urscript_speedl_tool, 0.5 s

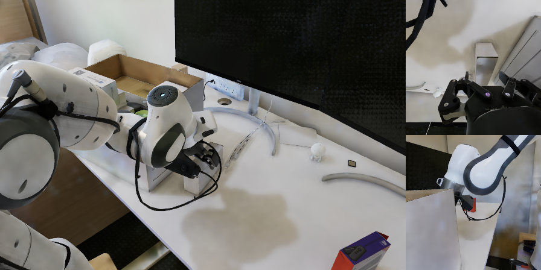R -9 647 736, 22 90 38, -87 1 50, 88. Camera 734, 0 59 80, 100 0 0

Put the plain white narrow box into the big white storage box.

speedl(in_tool([0.008, 0.000, 0.015, 0.00, -0.01, 0.00]), a=5)
rq_move(115)
